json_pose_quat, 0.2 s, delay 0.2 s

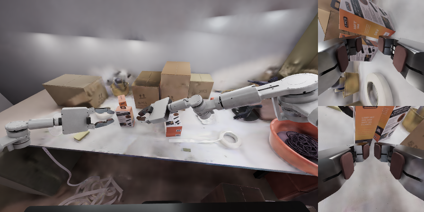R 644 157 81, 37 74 -56, 93 -29 23, 24. L 642 353 90, 51 -77 -37, -42 15 -90, 51. Base. Camera 56 2 638, 79 1 -62, -1 -100 -2
{"right": {"position": [0.644, 0.157, 0.081], "rotation": [0.185, -0.679, -0.567, -0.428], "gripper": 0.024}, "left": {"position": [0.642, 0.353, 0.090], "rotation": [0.088, -0.345, 0.752, -0.555], "gripper": 0.051}, "base": [0.000, 0.000, 0.000]}

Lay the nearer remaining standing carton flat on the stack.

{"right": {"position": [0.645, 0.171, 0.073], "rotation": [0.188, -0.680, -0.563, -0.430]}, "left": {"position": [0.649, 0.338, 0.087], "rotation": [0.088, -0.318, 0.728, -0.601], "gripper": 0.050}, "base": [0.000, 0.000, -0.001]}
